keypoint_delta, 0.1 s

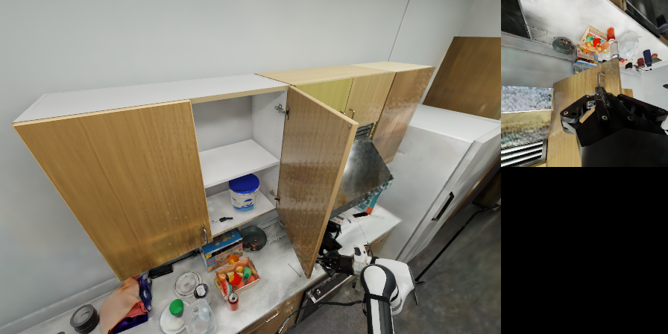R 309 870 531, -72 51 48, -55 1 -84, 8. Camera 1455, 0 56 83, 100 0 0

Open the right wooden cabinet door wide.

R505502509495499496504498511
